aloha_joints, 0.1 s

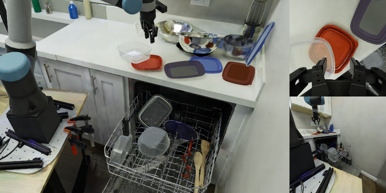R joints -157 -74 99 -122 -84 -13, 491 383 181, 7 15 -99, 59 -80 -8, 45. Camera 583 -659 654, -8 77 -64, 99 12 1
[-2.742, -1.293, 1.728, -2.131, -1.458, -0.225, 0.53]

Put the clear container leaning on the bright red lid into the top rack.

[-2.670, -1.322, 1.733, -2.102, -1.524, -0.279, 0.53]
